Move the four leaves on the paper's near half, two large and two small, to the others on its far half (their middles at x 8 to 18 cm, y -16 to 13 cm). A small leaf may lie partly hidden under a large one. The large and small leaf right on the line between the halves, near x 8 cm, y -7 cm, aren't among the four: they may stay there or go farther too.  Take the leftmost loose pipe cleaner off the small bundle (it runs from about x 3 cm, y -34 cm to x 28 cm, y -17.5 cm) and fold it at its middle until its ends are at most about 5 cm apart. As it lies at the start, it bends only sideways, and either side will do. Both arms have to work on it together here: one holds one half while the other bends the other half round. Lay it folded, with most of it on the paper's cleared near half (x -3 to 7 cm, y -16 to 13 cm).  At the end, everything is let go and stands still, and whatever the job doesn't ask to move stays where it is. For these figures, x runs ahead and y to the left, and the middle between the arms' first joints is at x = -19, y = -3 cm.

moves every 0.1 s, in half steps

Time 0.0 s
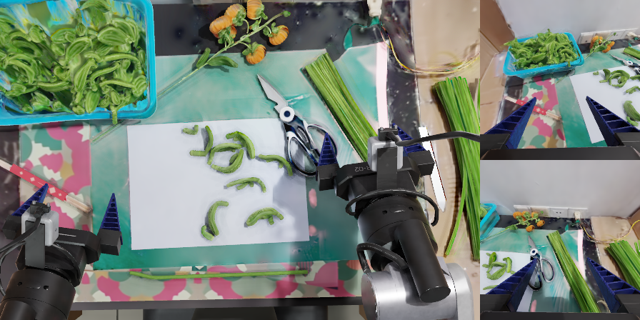C587 R544731277488559580599501514104e557687157 L436731254513557581599499485104e421670136

L530506496495514504460
L560510493491528508460
L572506495491532511460
L571506497491532511470
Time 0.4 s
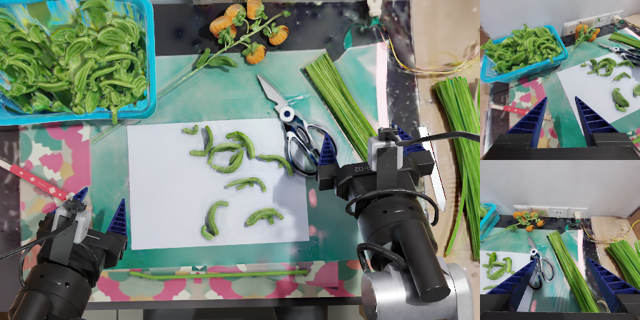C587 R544731277488559580599501514104e557687157 L447734252523564573594504467053e417672139

L574506496491532508483
L574506496490532510494
L572506495491532511500
L573504498492532509500e484540560
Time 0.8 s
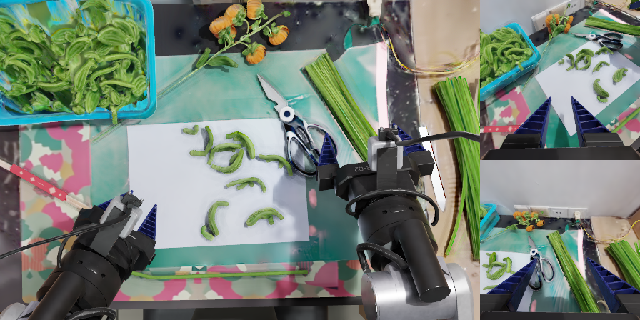C587 R544731277488559580599501514104e557687157 L462737250533572561584507446042e414680149

L572508495491532508500e489544567
L572508495490534510500
L572510495490532510500
L573508498492532509500
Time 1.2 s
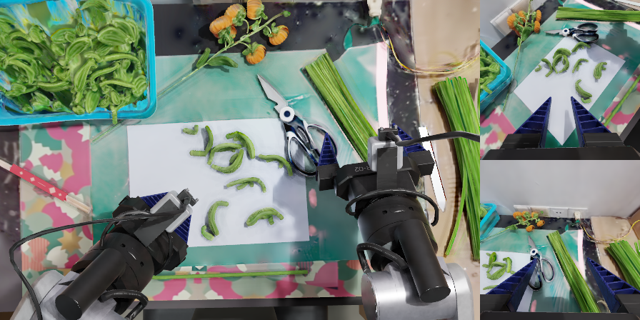C587 R544731277488559580599501514104e557687157 L476739248540579546568508427042e414689164

L572510495490532510500
L573508493490532510500
L574508496491532508500e520526599
L572510495490532510500e518518605
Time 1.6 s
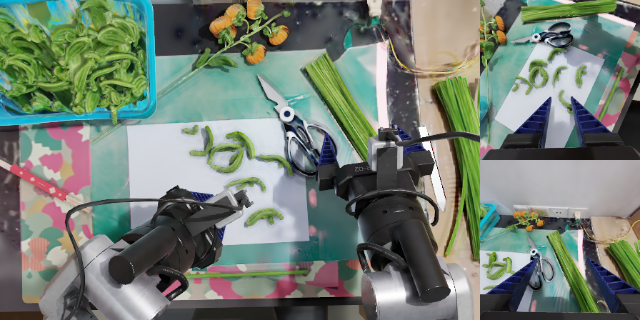C587 R544731277488559580599501514104e557687157 L491741246543586529548505413042e420695181

L539506500496520507500
L538502499497518505500
L541508493493520508500
L545504498494520506500e515498575
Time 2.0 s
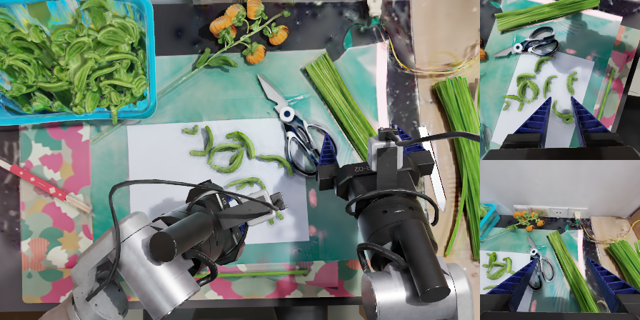C587 R544731277488559580599501514104e557687157 L500743245543588519535503406042e424697193

L523504500498512503500e492494562
L514504503500510504500
L522504499495510504500
L524502498496510502500
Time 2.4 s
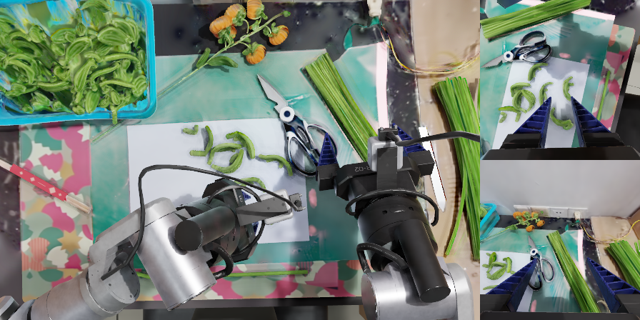C587 R544731277488559580599501514104e557687157 L504744245541590514528502404042e425696202

L519502499498508503500e495488548
L514502499498506503500e489486551
L509502505501508503500
L510502499499506502500
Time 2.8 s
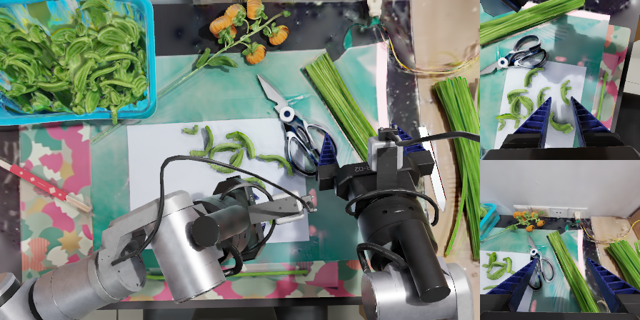C587 R544731277488559580599501514104e557687157 L507744244540591510523501403042e425694210

L512502500499504502500
L514500499499506502500e499488538
L509500501e491484541
L500502504
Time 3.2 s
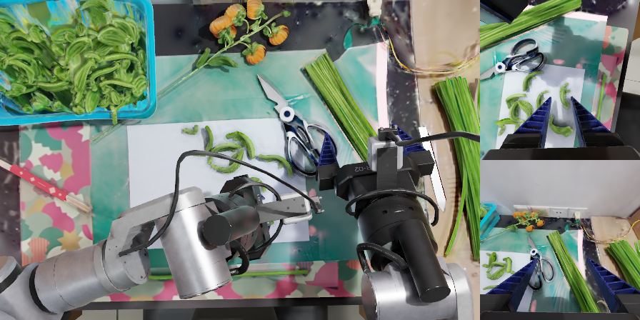C587 R544731277488559580599501514104e557687157 L509744244540591508521500402042e425692214

hold
hold
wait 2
L498504499
L498506496500498500500
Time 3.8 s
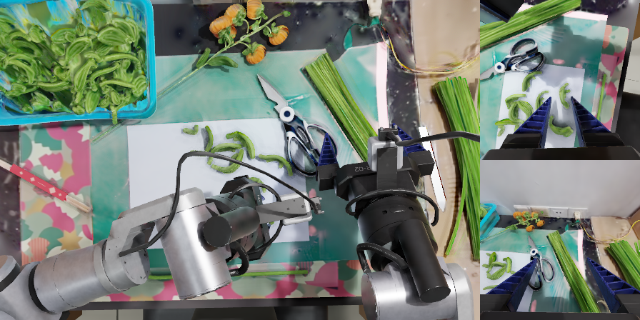C587 R544731277488559580599501514104e557687157 L509745244540591509521500402042e425692215

L497508494500496500500
L499508490e489496507
L499508490e487494511
L499506497500498500500
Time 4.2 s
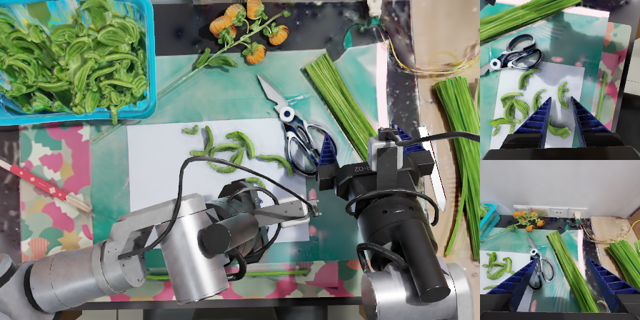C587 R544731277488559580599501514104e557687157 L508746243539591509523500403042e423692215

L500508496
L500508496
L500510493
L499512495
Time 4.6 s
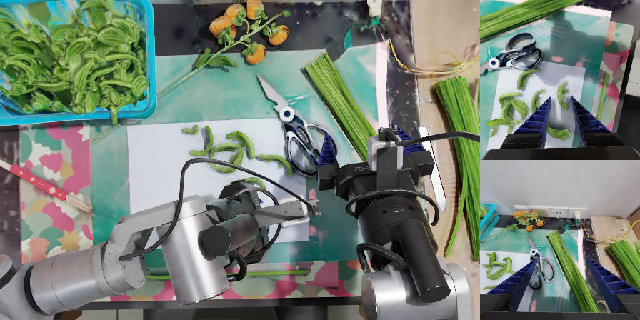C587 R544731277488559580599501514104e557687157 L509748243540591510524500403042e423692215

L499514495e491496508
L498512496e491494511
L499508502
L500510500
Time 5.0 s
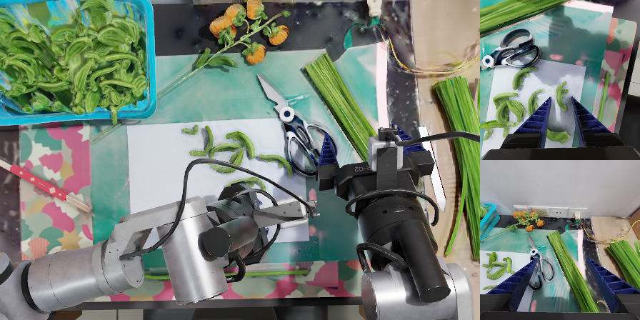C587 R544731277488559580599501514104e557687157 L508750242540591509524500403042e422691216

L500512500
L498510499
L499510497
L499512497
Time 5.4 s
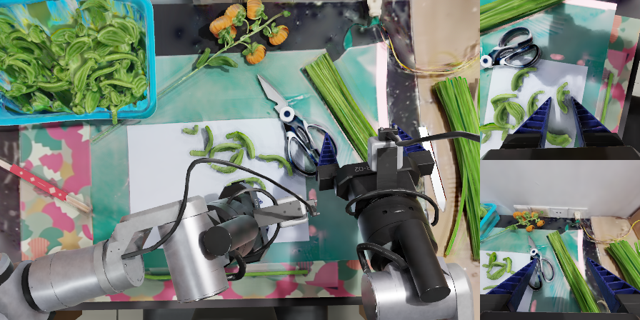C587 R544731277488559580599501514104e557687157 L508752243540591510524500403042e422691216

L498514496e494496506
L500510496e493496508
L500508500
L500506500
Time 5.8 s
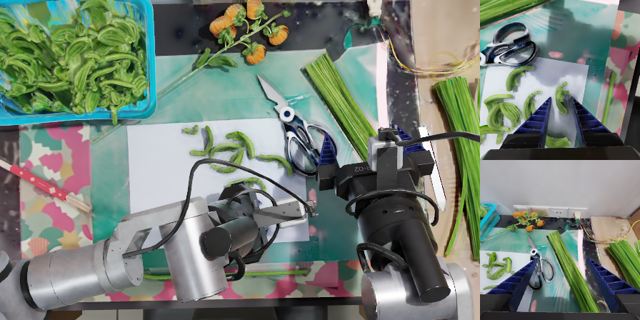C587 R544731277488559580599501514104e557687157 L508754242539591509524500403042e421691216

L500508500
L500508500
L500500500
L500500500
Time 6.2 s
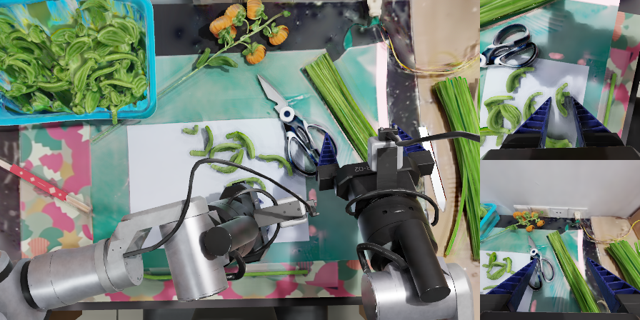C587 R544731277488559580599501514104e557687157 L509754242540591510524500403042e421691216

hold
L500500500
L498498499
hold
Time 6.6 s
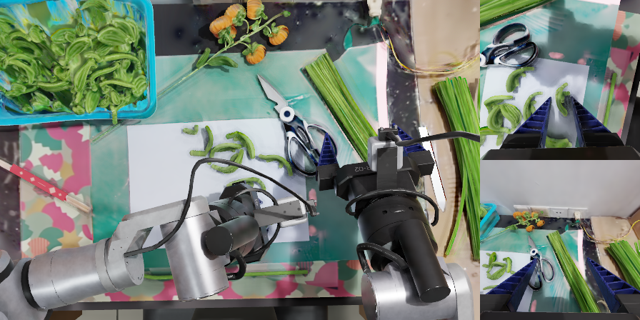C587 R544731277488559580599501514104e557687157 L509754242539591510524500403042e422691217

hold
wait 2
L500496500
L502494501
L502496501501500498460
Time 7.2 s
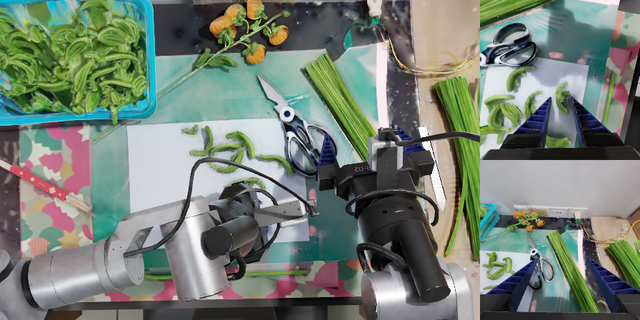C587 R544731277488559580599501514104e557687157 L509754242539591509524500403034e422691217

L502498501501500498460
L500500500501500498473
L500500500500500500489
L499502497500500500489
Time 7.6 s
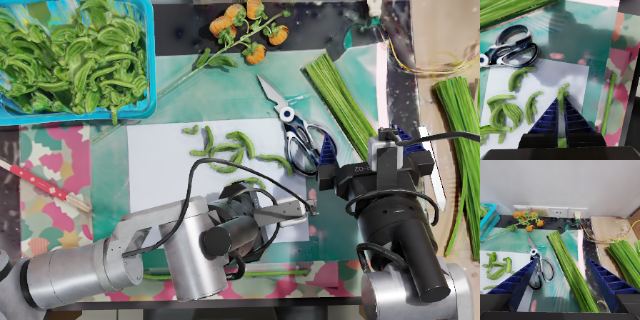C587 R544731277488559580599501514104e557687157 L509753243540591510524500403012e421690217

L501500498500500500489
L496462502
L491424504
L472440528
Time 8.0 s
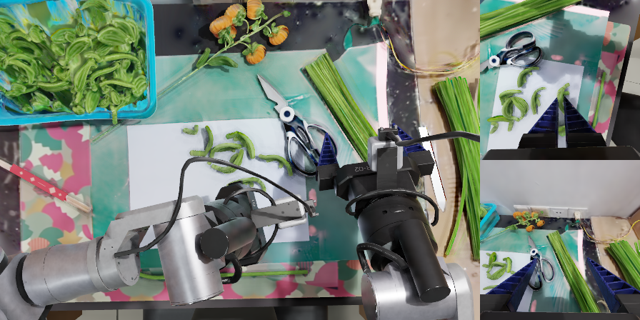C587 R544731277488559580599501514104e557687157 L507745243540591509524499403012e420689219

L453474542
L445490544
L449492545
L445496547
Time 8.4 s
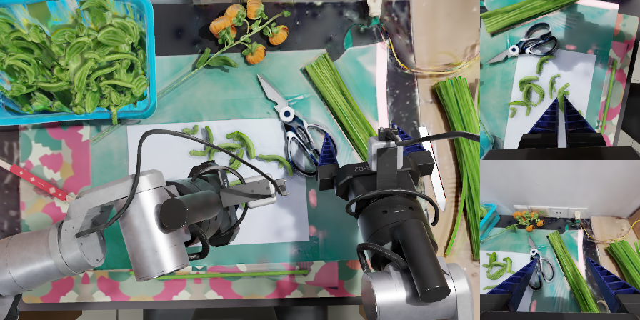C587 R544731277488559580599501514104e557687157 L496743251540591509523499403012e411685220

L445498544
L443500543
L442502545
L443502543
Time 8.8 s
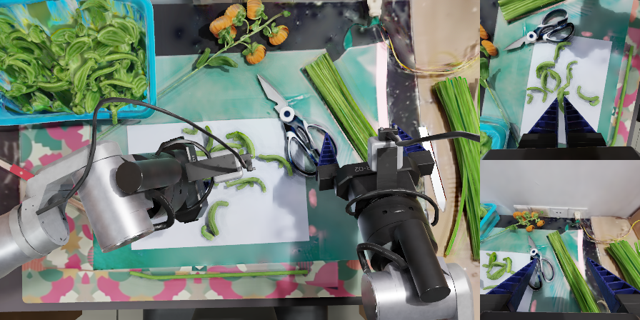C587 R544731277488559580599501514104e557687157 L485743260540591510523500403012e403681221

L441502542
L438502543
L441504542
L445508540
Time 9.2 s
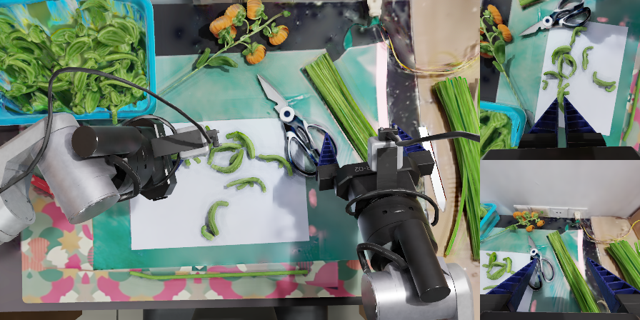C587 R544731277488559580599501514104e557687157 L473743268540591510523500403012e397676221

L447512536
L453514533
L466510522
L481518512
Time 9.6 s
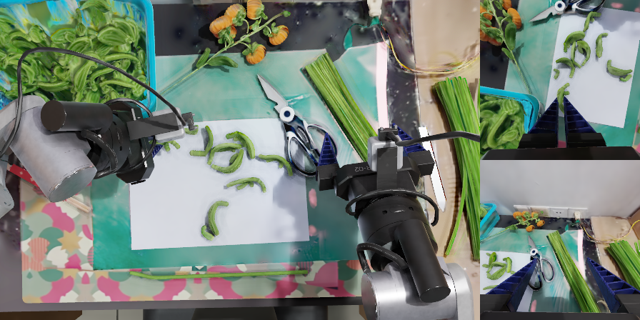C587 R544731277488559580599501514104e557687157 L465745273540591510523500403012e394674221

L493524505
L497526498
L498520499
L497518501
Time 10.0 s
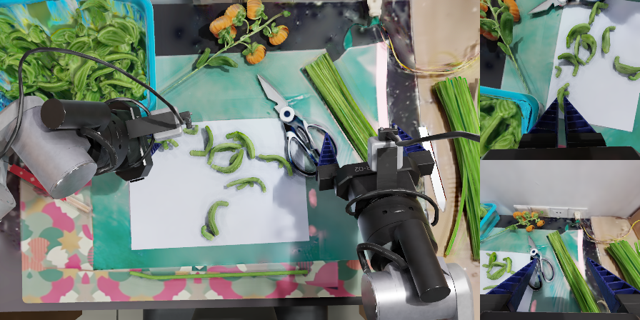C587 R544731277488559580599501514104e557687157 L465749274540591510524500403012e395675220

L500514500
L498514499
L498514499
L498514499
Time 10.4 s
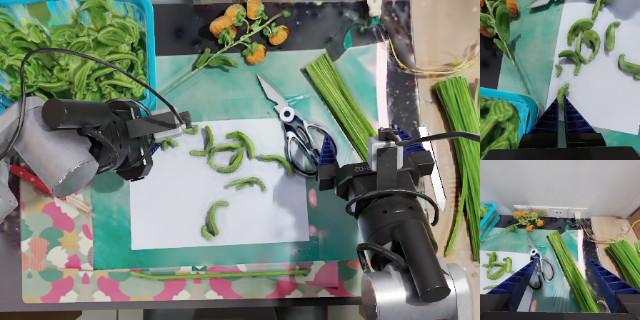C587 R544731277488559580599501514104e557687157 L464752274540591510524500403012e395676220

L501510498
L501506498
L501504498
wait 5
L500500500500500500515
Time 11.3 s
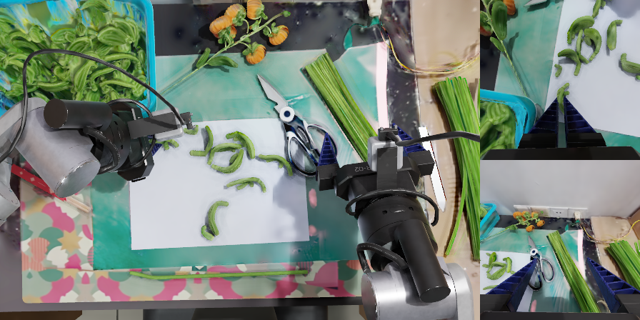C587 R544731277488559580599501514104e557687157 L464753274540591510524500403013e396676220

L500500500500500500515
L500500500500500500511
hold
hold
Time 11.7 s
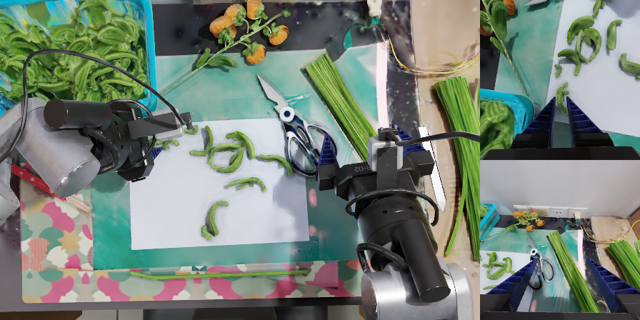C587 R544731277488559580599501514104e557687157 L464753274540591510524500403025e395676220

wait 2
L503462495500498500507
L506422490500498500507
L512436486500486500500
L521468484499472502500
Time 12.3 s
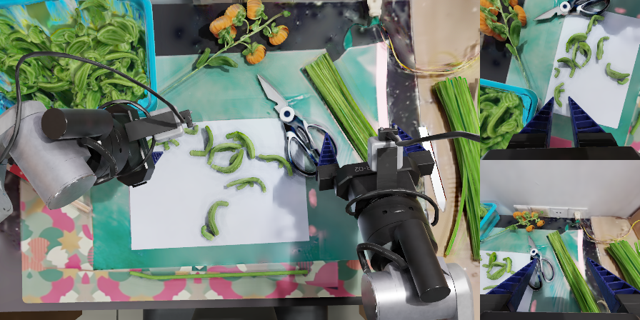C587 R544731277488559580599501514104e557687157 L466743272538592513533499406031e394675220

L526492467496468502500
L530498460496468502500
L531500458495466504500
L531500458495466504500
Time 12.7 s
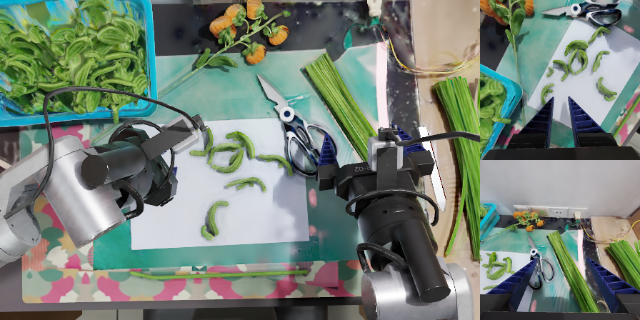C587 R544731277488559580599501514104e557687157 L471743265530593519557498418031e398681216

L531500458496468502500
L531500458496468502500
L531500458496468502500
L530500460495468501500
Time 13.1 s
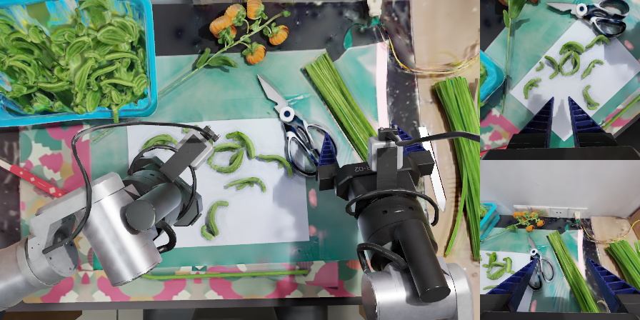C587 R544731277488559580599501514104e557687157 L477743257523594524577498436031e407687212

L528500459495466501500
L528500459495466504500
L527502460495470504500
L522500469496476502500e531510502
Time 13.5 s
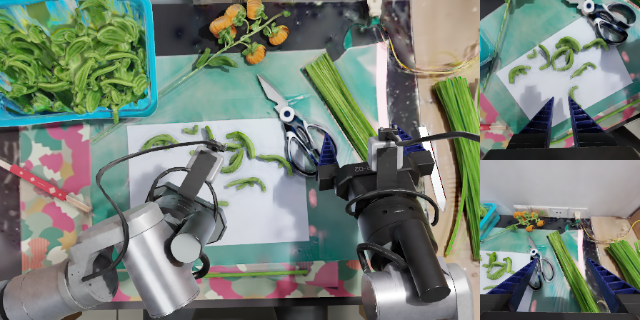C587 R544731277488559580599501514104e557687157 L482744249514596525590498457031e417692209

L515502474496480502500e518502508
L509498492501490503500
L508498493500492500500
L507498492500488500500
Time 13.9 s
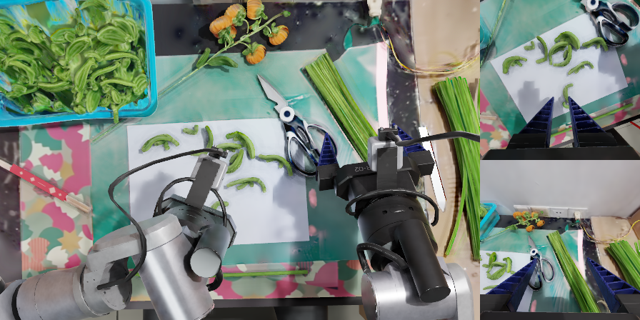C587 R544731277488559580599501514104e557687157 L484743246511596526594498466031e420693209

L507500488499490502500e506496517
L507502488499492502500e502492524
L504500498501494503500
L503500495499492502500
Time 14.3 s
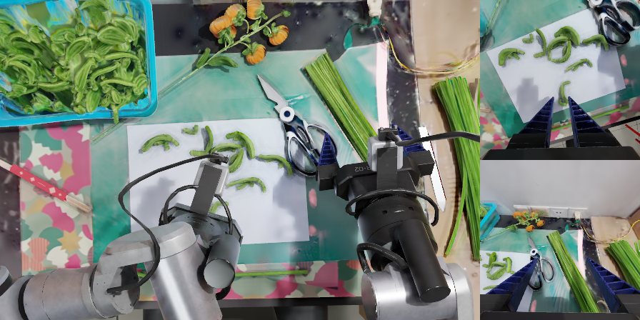C587 R544731277488559580599501514104e557687157 L486744243509596525596499472031e421693211

L506498494499492502500
L503500495499494502500e502492524
Le494490527
L498498508
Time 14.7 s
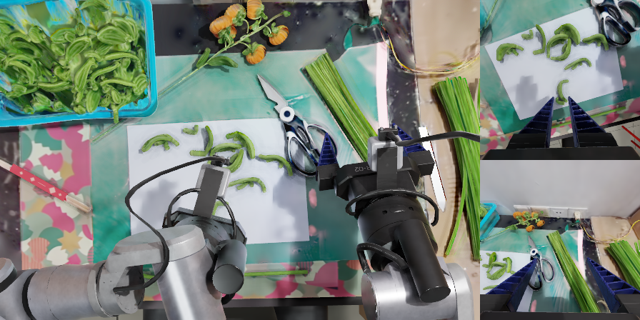C587 R544731277488559580599501514104e557687157 L487744242507597525597499476031e422692214

L500498504
L500498504
L500498504
hold
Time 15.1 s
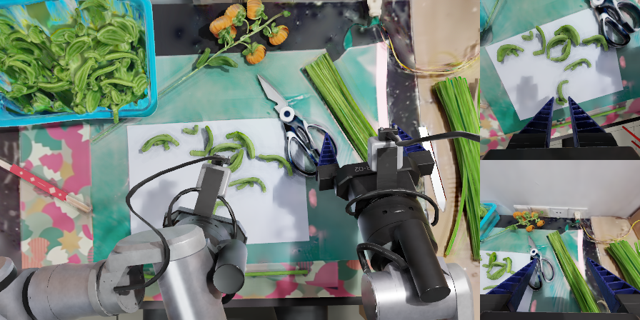C587 R544731277488559580599501514104e557687157 L487744242507597525597499475031e422692214

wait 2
L496516502
L495528501
L494530499
L498518496e490492513
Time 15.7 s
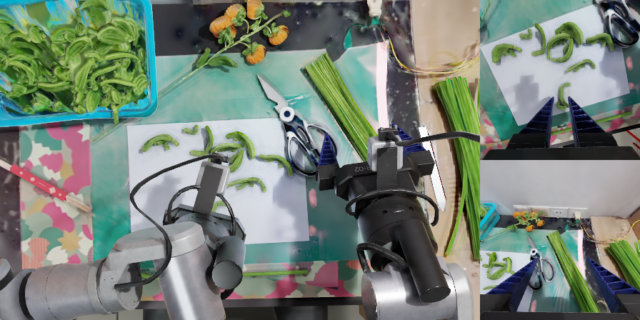C587 R544731277488559580599501514104e557687157 L486748243507597525597499476031e421692214

L498516496e490490517
L501514503
L500514500
L500512500
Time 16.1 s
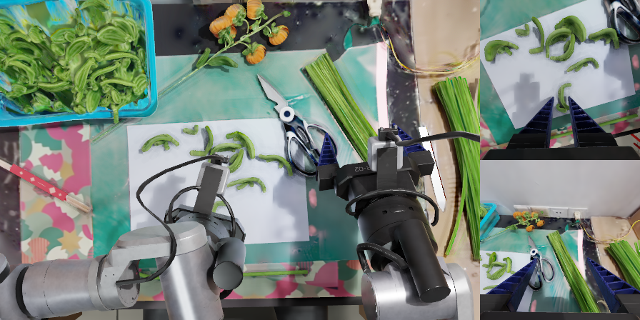C587 R544731277488559580599501514104e557687157 L486751243507597525597499476031e420690216

L500512500
L499512497e494492515
L499514497e493490517
L499508502
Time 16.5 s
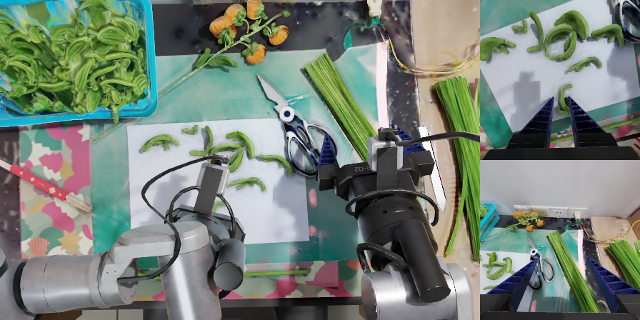C587 R544731277488559580599501514104e557687157 L486753243507597525597499476031e419690218

L500504500500500500469
L500500500500500500469
L500500500500500500483
L500500500500500500492
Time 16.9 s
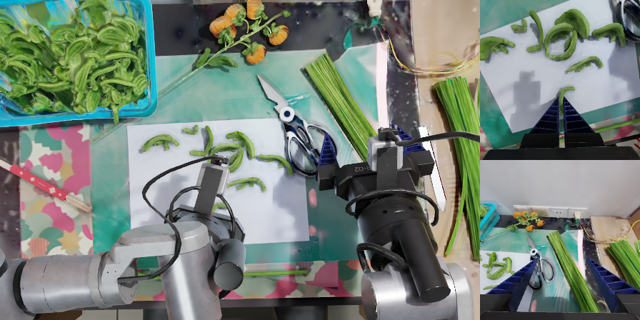C587 R544731277488559580599501514104e557687157 L486754243507597525597499476009e419689218

L500500500500500500492
L500500500500500500492
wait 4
L496462502
L493424508
L490440522504516498492
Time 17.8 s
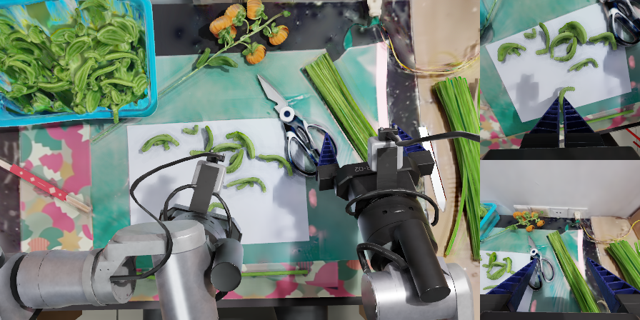C587 R544731277488559580599501514104e557687157 L484745244507597524596500473009e418688221

L481472529504530498492
L468492532500532500492e442454541
L469494538501532498492e440448540
L463496541503534499492
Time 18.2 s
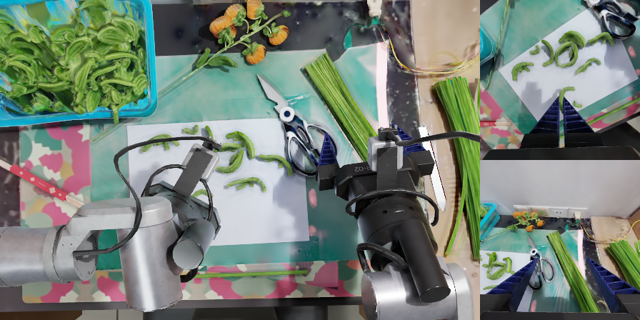C587 R544731277488559580599501514104e557687157 L478743250513597522587499450009e407679227

L465498537503534499492
L465498540503532499492
L464500539500532500492
L463500541502532501492
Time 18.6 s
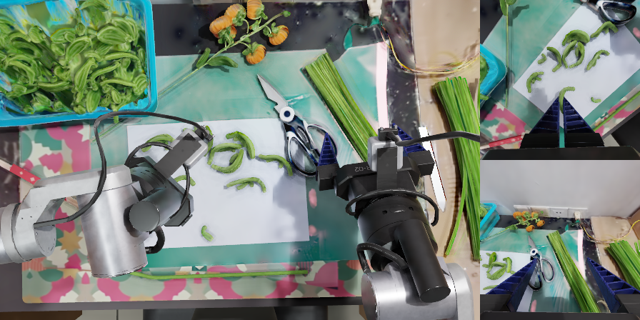C587 R544731277488559580599501514104e557687157 L471743257519597518571499430009e397671229

L463500541502530501492
L468508535500530500492
L472516532502526501492
L482512520502514501492
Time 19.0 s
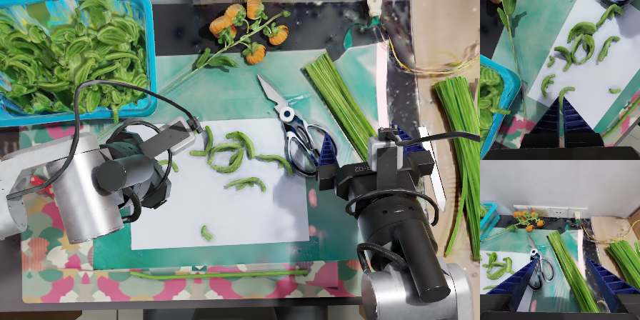C587 R544731277488559580599501514104e557687157 L465745264522596515555500417008e393665230

L492518507
L499522502
L499524497
L500522496
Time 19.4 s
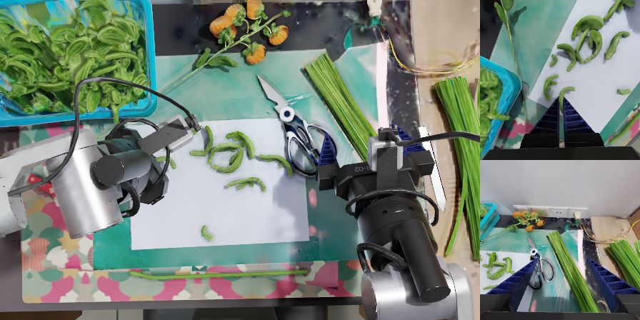C587 R544731277488559580599501514104e557687157 L464749265522596515554501416008e393666230

L500520496
L500518496
L501516494
L500514496
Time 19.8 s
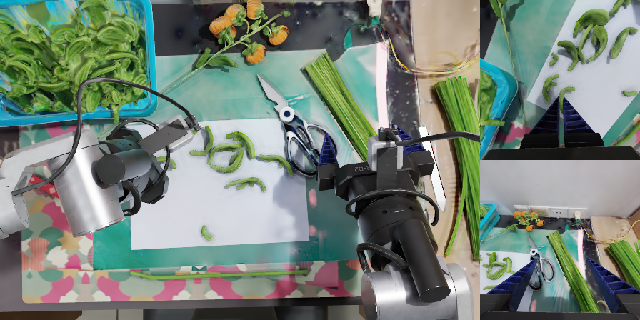C587 R544731277488559580599501514104e557687157 L464751265522596515554501416008e393667229

L500514496
L500512496
L501508494
L503506495
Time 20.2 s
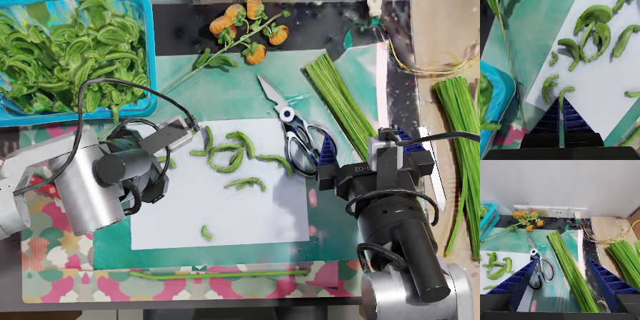C587 R544731277488559580599501514104e557687157 L463753265522596515554501416008e394667229

L503504495
L503504495
L501504494
L501502494
L502502497
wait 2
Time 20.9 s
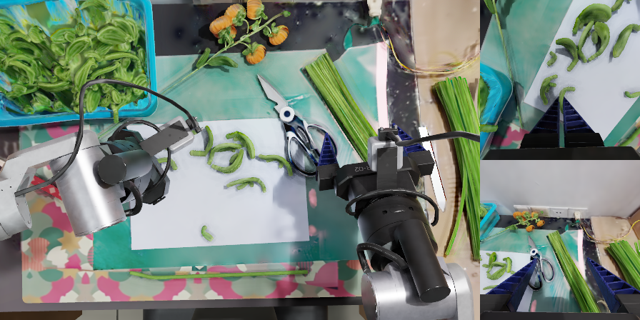C587 R544731277488559580599501514104e557687157 L464753265522596515554500416008e394668229

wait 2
L500500500500500500515
L500500500500500500515
L500500500500500500511
hold
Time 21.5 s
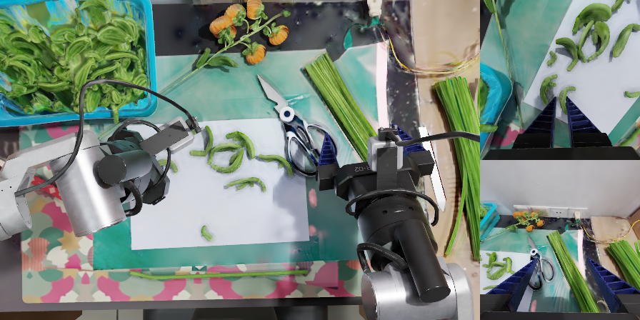C587 R544731277488559580599501514104e557687157 L464753265522596515554500416022e394667229

hold
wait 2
L503460495500500500506
L506422490500500500506
L513434494501486498500
